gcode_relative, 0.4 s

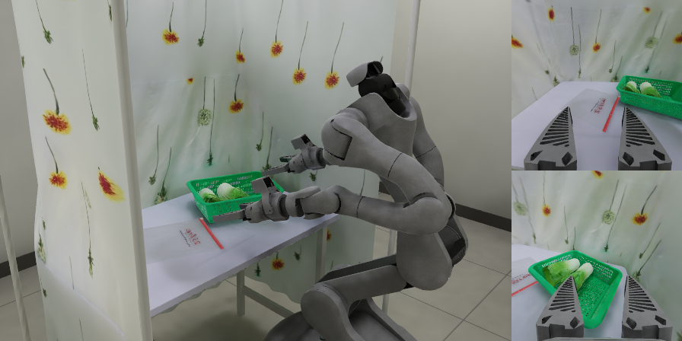R 446 -164 191, 93 -7 -37, 0 -99 17, 119. L 354 230 165, 93 -4 -37, -6 -100 -2, 119. Camera -590 1395 857, 55 -76 -34, -81 -58 0

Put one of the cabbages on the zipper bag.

T1 G91 G1 X0.3 Y0.7 Z0.8 A0.1 B-0.1 C0.2 S119.2
T2 G91 G1 X55.8 Y-81.7 Z0.0 A3.9 B1.7 C-8.6 S110.1
